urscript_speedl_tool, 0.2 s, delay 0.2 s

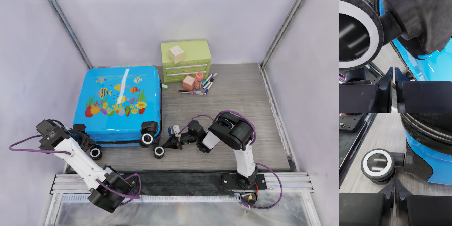R -61 917 327, -97 17 -16, -15 3 99, 0. L -371 762 292, -6 90 42, 41 -37 83, 0. Camera 951, -3 87 50, 100 4 0

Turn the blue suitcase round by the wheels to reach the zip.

speedl(in_tool([0.001, -0.017, 0.038, 0.00, 0.00, 0.00]), a=5) # right
rq_move(255) # right
speedl(in_tool([0.011, 0.038, 0.002, -0.01, 0.00, 0.00]), a=5) # left
rq_move(255) # left
